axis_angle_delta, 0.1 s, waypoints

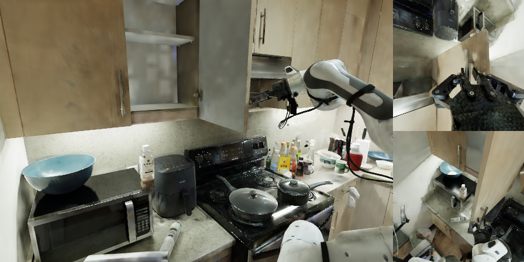R 384 -144 704, 77 51 -37, -55 83 0, 30. Camera -261 488 780, 84 -50 -22, -51 -86 0

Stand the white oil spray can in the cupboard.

position: -2.4 -2.1 -3.0; rotation: 0.17 0.72 -0.67 5.7; gripper: 3.0
